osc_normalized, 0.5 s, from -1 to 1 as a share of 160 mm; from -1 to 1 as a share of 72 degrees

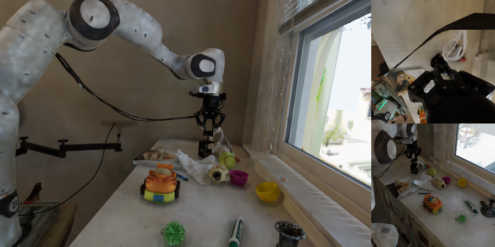R 645 278 107, 2 0 -100, 90 -43 2, 31. Camera 329 -562 266, 24 96 -14, 97 -23 8

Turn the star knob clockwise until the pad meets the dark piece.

[0.001, -0.002, 0.001, 0.000, 0.000, 0.000, 1.00]
